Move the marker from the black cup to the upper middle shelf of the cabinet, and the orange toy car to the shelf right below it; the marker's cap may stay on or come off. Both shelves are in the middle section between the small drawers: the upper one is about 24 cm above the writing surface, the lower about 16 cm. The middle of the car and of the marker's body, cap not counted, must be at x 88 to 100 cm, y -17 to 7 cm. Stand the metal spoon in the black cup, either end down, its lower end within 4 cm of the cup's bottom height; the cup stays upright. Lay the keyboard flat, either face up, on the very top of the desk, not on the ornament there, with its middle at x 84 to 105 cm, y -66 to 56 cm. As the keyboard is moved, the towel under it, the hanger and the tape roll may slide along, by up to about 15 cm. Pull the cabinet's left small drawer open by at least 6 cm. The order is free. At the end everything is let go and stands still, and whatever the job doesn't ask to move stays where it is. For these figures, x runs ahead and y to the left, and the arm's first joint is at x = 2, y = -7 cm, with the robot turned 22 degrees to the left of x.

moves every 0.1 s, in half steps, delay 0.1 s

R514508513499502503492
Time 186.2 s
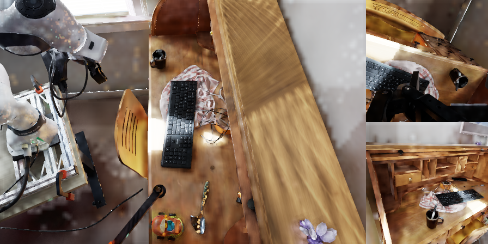C563 R425660383502595531458472586088e306592344

R527516528498504505492
R551534554499508510478
R571548577501510513485
R591564600502514520467
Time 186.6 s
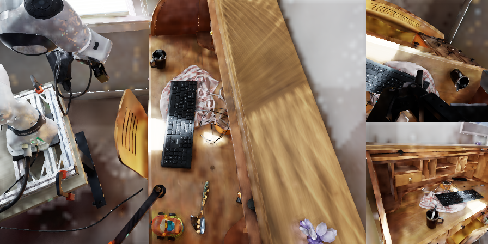C563 R428664387500595531460471587068e312590346

R606578615499516523477
R615588623500516525473
R620594628501516527480
R620596628501516527490
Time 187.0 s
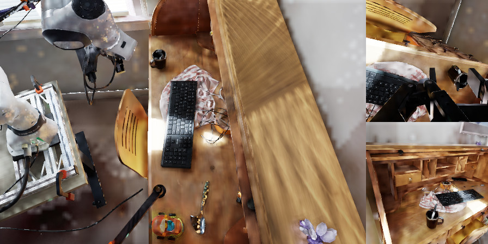C563 R440677404491594533469466589038e332586356

R620598628503516526500
R618598629503516526500
R616600632504516528500
R613602632505516529500
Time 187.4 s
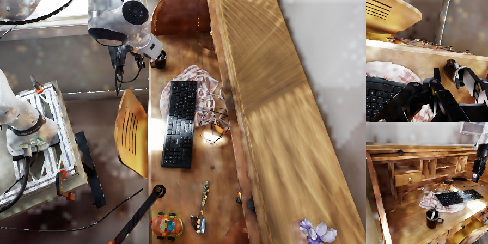C563 R454692422482591537480460589037e357589372

R608602632506516531500
R603600626508516530500
R600596621508516530500
R586582603507516526500
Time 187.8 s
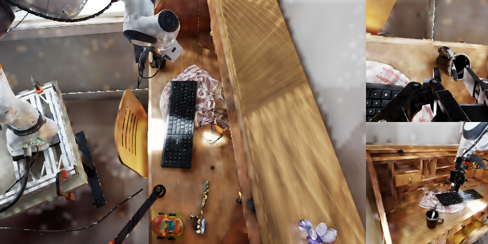C563 R466708440473587541492455589037e377601386

R576568590507514524500
R556546567507512517500
R539528554506510510500
R518512536503510505500
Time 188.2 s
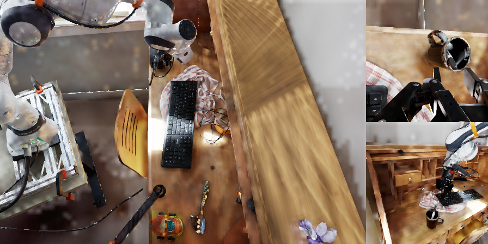C563 R474719451469584545501453588037e388612392

R500500525503510501500
R498492517502508499500
R498490513502508499500
R496490509502506499500
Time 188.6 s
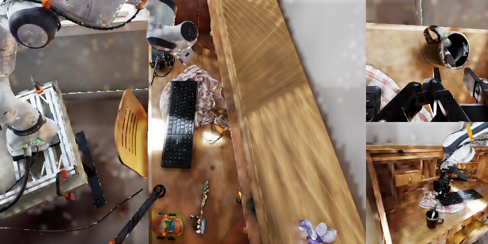C563 R474721453469583545502453588037e390615394

R498490508502506499500
R498490508502506499500
R497488506502506499500
R494490506
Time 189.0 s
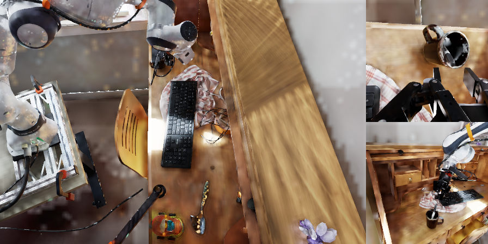C563 R475721453470583546503452588037e390614394

R495490503
R496492500
R497494499
hold
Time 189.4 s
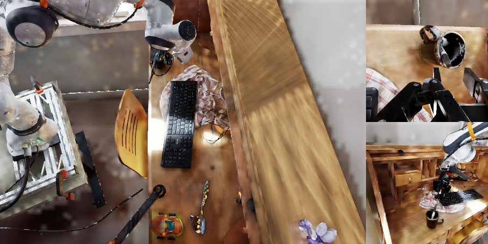C563 R474719454471583547504452588037e389613393

hold
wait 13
R500514509
R498528517502502499500
R493542525
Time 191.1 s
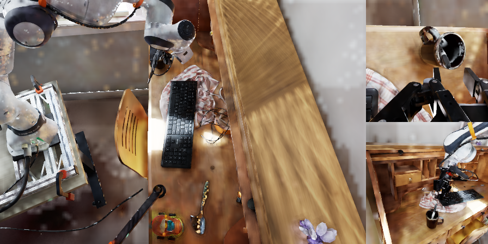C563 R474719454471583547504452588037e389613394

R488552527
R482556526
R481554527
R484544520
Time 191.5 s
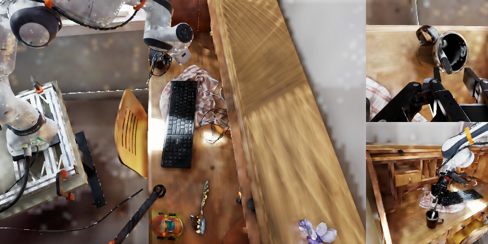C563 R472727459471583548506452587037e390615396

R488534516
R490520506499496498500
R491510500500496500500
R494504497
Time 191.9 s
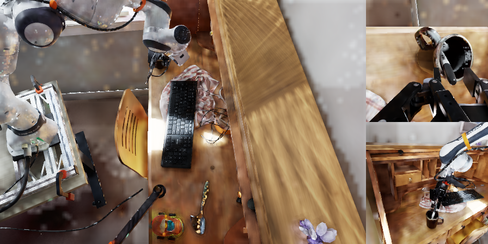C563 R470730461471583547506452588037e390617397

R495504496
R495504496
R495504496
R495504496
R495502496
R496502497
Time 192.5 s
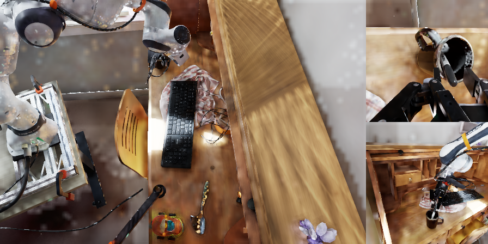C563 R470731461471583547505452588037e390617397

R498500497
hold
hold
hold
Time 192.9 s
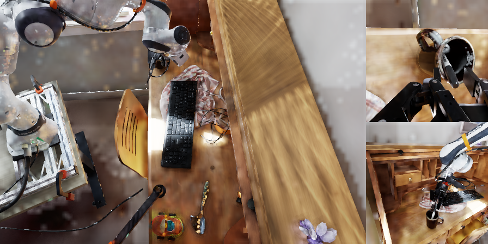C563 R470731461471583547504452588037e390617397

R499498498498500501462
R500498500498500501462
R498498501498500501464
R498500501500500500474
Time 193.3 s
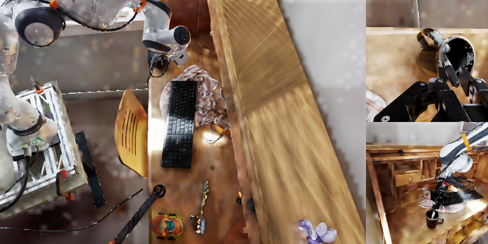C563 R470731461471583547504452588016e390617397

R498500501500500500484
R498500501500500500487
R498500501500500500487
R498500501500500500487
R492480498492500498490
R488462495485502494490
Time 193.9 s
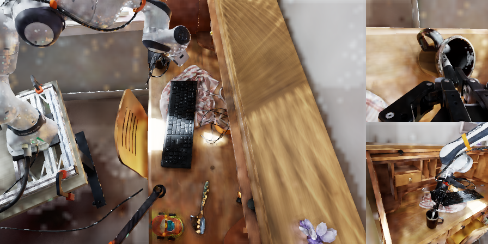C563 R470731461471583547504452588013e389616398

R484430493476504490490
R483402491470506487490
R485382490468508484490
R489374488470508483490
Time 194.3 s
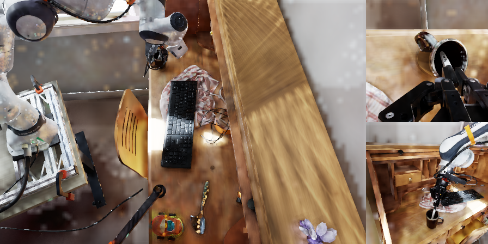C563 R469721461475590537502463593013e384611398

R493378483471508482490
R497382479471508482490
R511398457476508474490
R524410441481508467490
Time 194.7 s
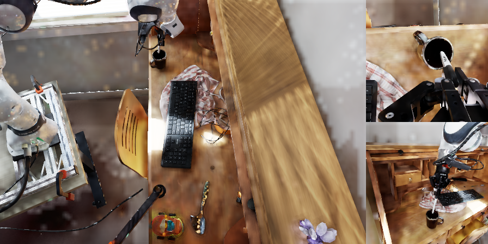C563 R470703460486596525501475597013e375603396

R552432409492506457490
R573448385499504450490
R587468364503504443490
R591480352501504440490
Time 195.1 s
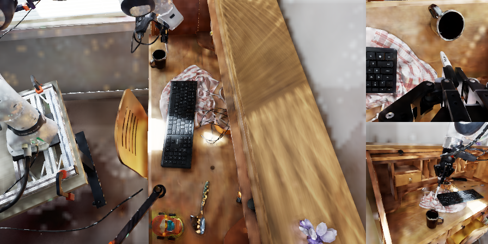C563 R482694447509597522499478597013e369597391

R584506352495508434490
R577526356490510430490
R562528369488508426490
R552520379485506424490
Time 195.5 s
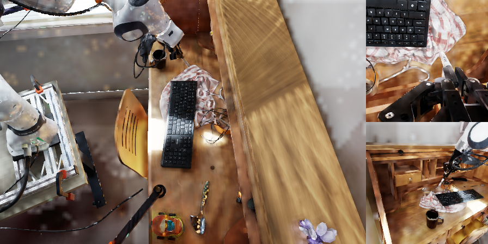C563 R497697424543589518500481598013e367595385

R541486390485500419490
R538456396483494413490
R538438405484490415490
R540430411484486418490
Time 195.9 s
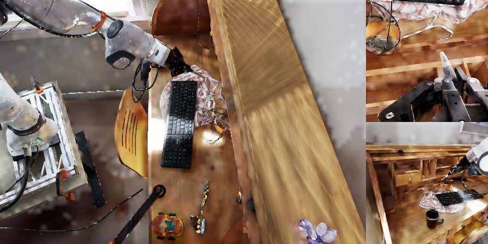C563 R504693406576564511495489599013e370596383

R536436429488486429490
R534444446491488439490
R528458473497490454490
R525468491499490466490
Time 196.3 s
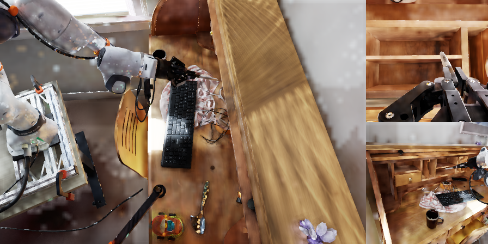C563 R508685393592537510489500599013e377599381

R526468506502494483490
R529462511502496495490
R525464516
R518472515
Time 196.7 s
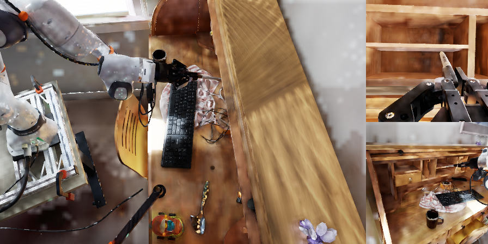C563 R511682392594532511488501599013e380601381

R510478513
R506484510
R504486511
R503488510
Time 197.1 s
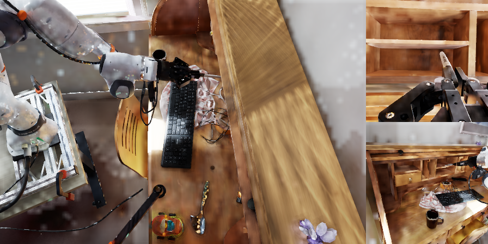C563 R512681392594532511488501599013e380601381

R502490508
R500494504
R500498500
hold
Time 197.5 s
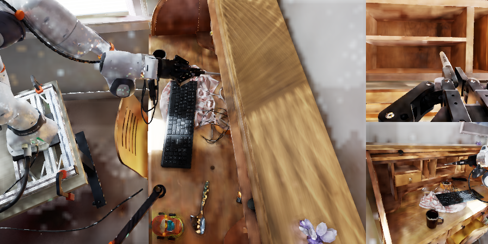C563 R512679393594531512487500599013e379600380

hold
hold
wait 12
R517508502502500495490
R533512502503500489490
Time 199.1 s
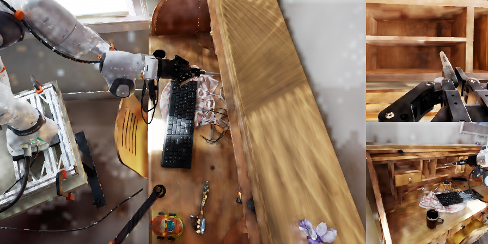C563 R512680393594532512487500599013e381601381

R563522506504500479490
R591528506504500470490
R611534509505500468490
R620538510504500466490
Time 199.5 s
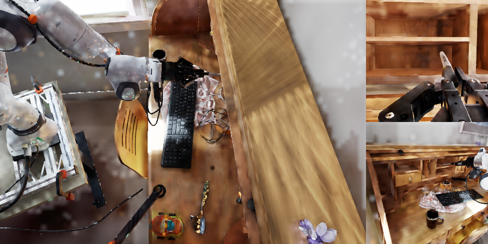C563 R519683394596525513487499599013e388608383

R615530509504500470490
R605520508503500473490
R595510506503502480490
R588502506503502485490
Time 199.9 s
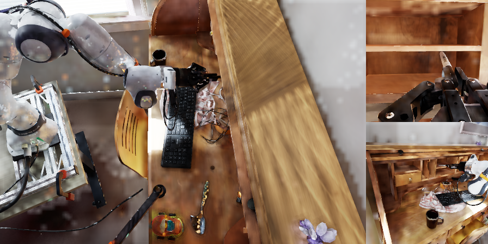C563 R533689395598517514486500599013e399622385

R584498506502502487490
R583502504502502492490
R571502504502504495490
R560502501
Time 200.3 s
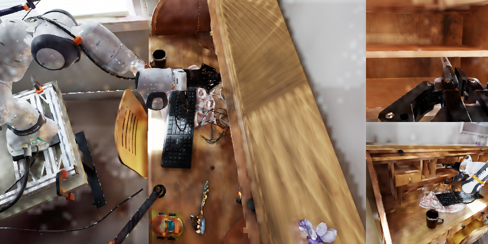C563 R542690395598515514486500599013e403629385

R542500502
R530500499
R521500500
R515500498
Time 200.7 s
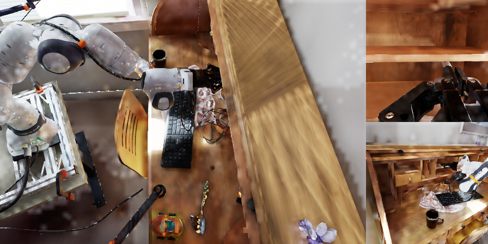C563 R546690396598514514486501599013e405632385

R513498499
R511498499
R511498499
R506500499
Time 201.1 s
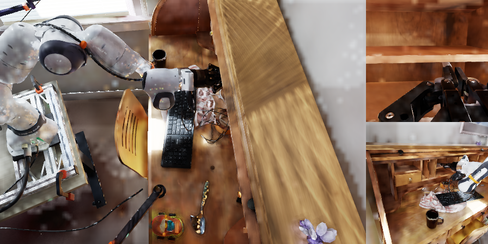C563 R547690396598513513487499599013e406633385

R504500500
hold
hold
hold
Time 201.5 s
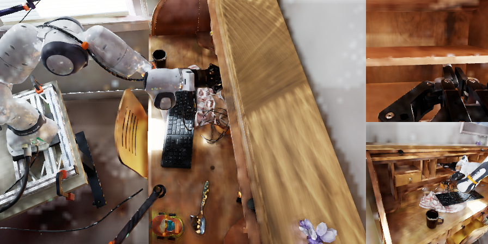C563 R548690396598512513487499599013e406634385

hold
hold
hold
hold
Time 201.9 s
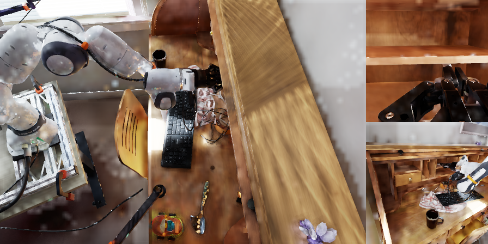C563 R548690396598512513487500599013e406635385

R497498499498500501521
R497498499498500501521
R496498497501500502521
R495498498501500502513
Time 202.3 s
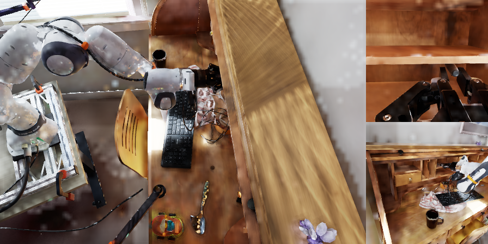C563 R548690396598512513487500599030e406634385

R476494498499500507500
R457490497498500513500
R424484495497500523500
R397480496494500531500
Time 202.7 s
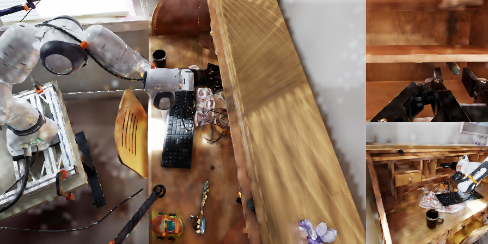C563 R546689394598514512488500599034e404630385

R383484515493498536500
R374488529495498540500
R386504575493494541512
R399518610493492541512
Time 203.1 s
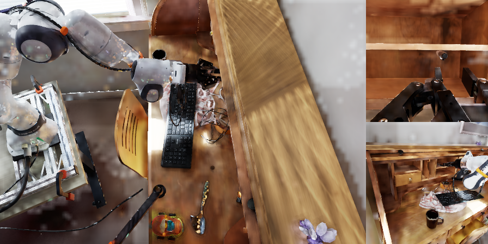C563 R534687399595529512487501599035e395617386

R423528644494490538520
R444534662494490533511
R468538667493490532515
R487538665492492527507
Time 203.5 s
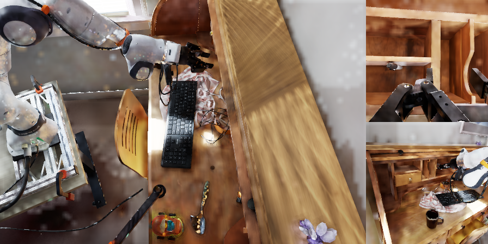C563 R524692423587546516481501598056e385610394

R502538659492494523505
R513542658493496520500
R514548655493498516500
R514548655492498511500
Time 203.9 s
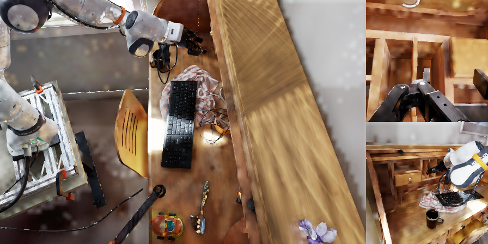C563 R520698448578559519477499597061e380614406

R523542639495498507500
R532538622
R554532584
R572528554
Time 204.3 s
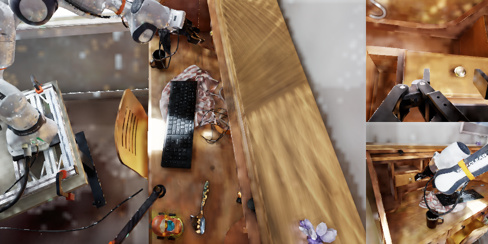C563 R520704468574564520474500596061e379623418

R579522531502504495500
R581518521502502495500
R568514519504502495500
R552512523
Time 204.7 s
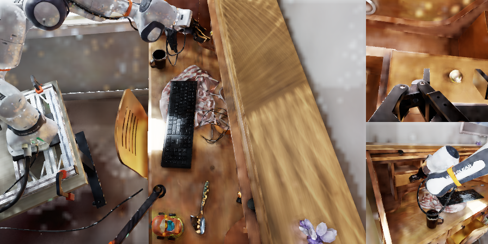C563 R528708471575563519474501597061e382632421

R531510526503500496500
R513510527
R506506522
R505504513
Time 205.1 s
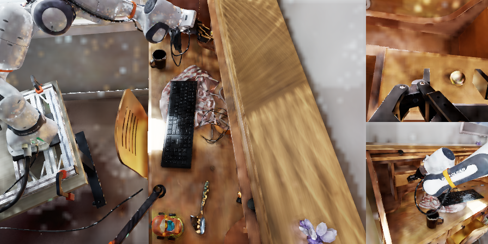C563 R531709474575563520473501596061e385636421

R508500509
R508498507
R508500507
R507500505
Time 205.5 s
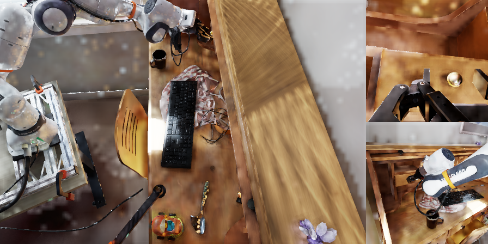C563 R531709474575563521473501596061e385637421

R506500503
R507500501
R506500499
hold
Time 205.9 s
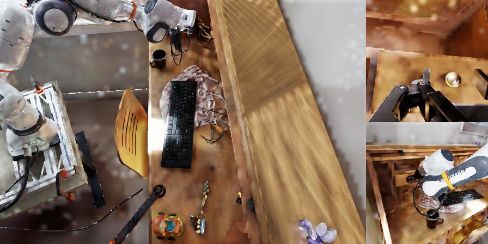C563 R531709475576562520474500597061e385638421

hold
hold
hold
hold
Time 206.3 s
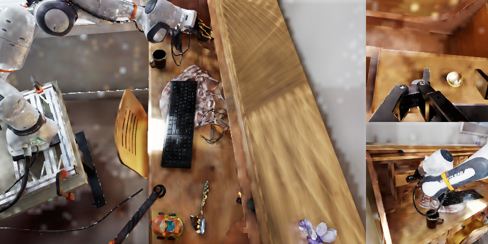C563 R532709475576562520474500597061e385639421

hold
hold
hold
R499500498501500502460
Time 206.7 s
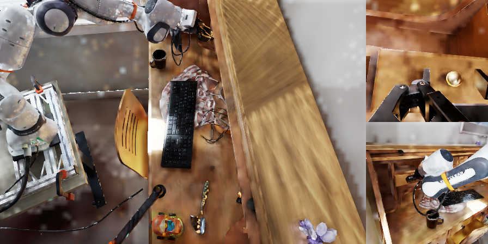C563 R532709475576562520474501597061e385639421

R499500498501500502460
R499500498501500502460
R499500498500498500460
R500500500500498500460
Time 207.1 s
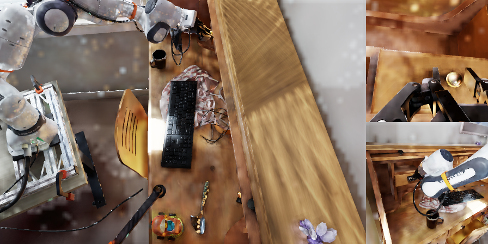C563 R532709475576562520474501597030e385639421

R500500500500498500470
R502500492500500500477
R502500492500500500477
R482496485502500499477
R460492477501502497490
R429488471
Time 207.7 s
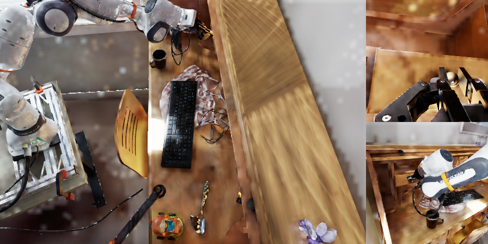C563 R531709476576561521473500596022e384637422

R402486468
R385484466
R377484468
R393484473
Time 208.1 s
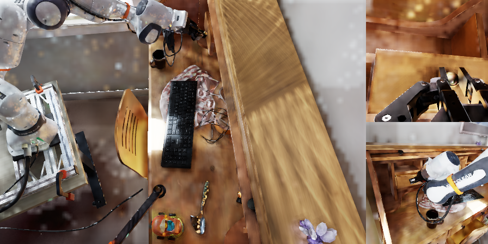C563 R520709475577561521473501596022e378631423

R412486478
R441492489
R463498500501502502490
R478498501
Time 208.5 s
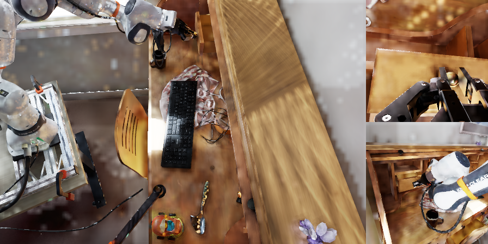C563 R511709475576562521473501596022e372625424

R484498500
R484498500
R484498500
R484498500
R484498500
R484498500
R487498501
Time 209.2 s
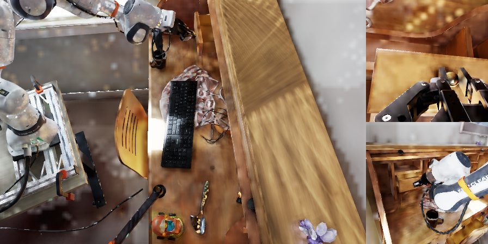C563 R510709475576562520473501596022e371625424

R491498500
R497498502
hold
hold
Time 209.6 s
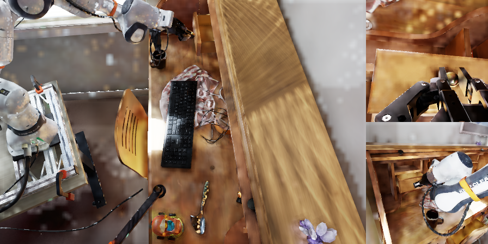C563 R508709474576562520474501596022e370624424

hold
R503498501
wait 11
R503498501500500500527
R501496502500500500527
R501496502500500500527
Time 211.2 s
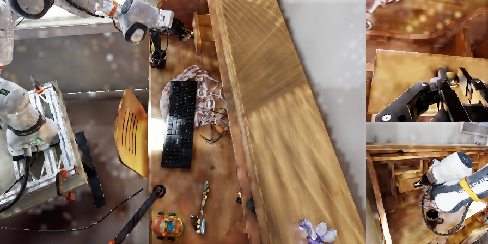C563 R508709474576562520474500597029e370624424

R501498502500498500520
R482494492498502501511
R463492484498506501500
R439486465497508502500
